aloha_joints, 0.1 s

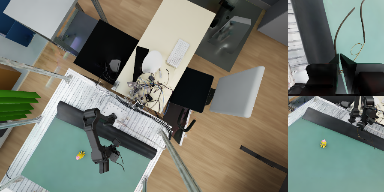R joints -115 67 52 -55 0 -44, 225 -106 139, 30 -13 -94, 28 -93 22, 2. Camera 42 332 969, -4 3 -100, 58 81 0
[-2.012, 1.171, 0.903, -0.963, -0.005, -0.766, 0.02]

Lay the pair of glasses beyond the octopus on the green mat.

[-2.210, 1.221, 0.933, -0.925, 0.029, -0.657, 0.00]
